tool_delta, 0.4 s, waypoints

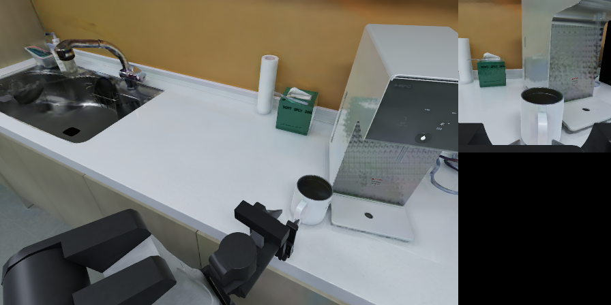R 128 478 336, 63 -8 77, 78 -2 -63, 40. Camera 544, 0 65 76, 100 0 0

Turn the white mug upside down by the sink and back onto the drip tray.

R476512491497499503501
